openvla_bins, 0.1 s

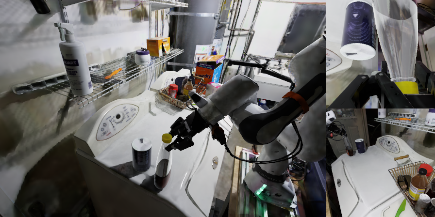R 17 129 580, -73 62 28, 12 52 -85, 42. Camera 619, 5 -85 -52

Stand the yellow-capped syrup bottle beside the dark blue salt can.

128 128 128 128 128 128 7
